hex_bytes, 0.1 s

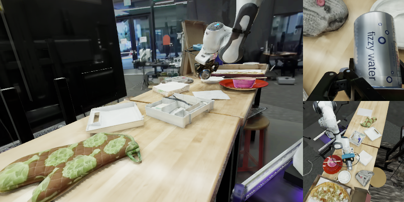R 324 198 1032, 5 78 62, 99 2 -11, 66. Camera 276, -3 32 95, 100 9 0

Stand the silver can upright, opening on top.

7FE7FC7FF8047FE7EF42A
